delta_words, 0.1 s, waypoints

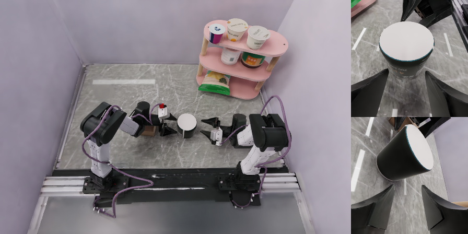R 162 878 461, -97 15 20, 2 -76 65, 57. L 20 871 467, 98 17 5, 6 -3 -100, 73. Camera 949, 2 86 51, 100 -3 0

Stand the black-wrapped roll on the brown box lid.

R down 3 near 3 tipnear 1 close 1 L cw 1 open 1
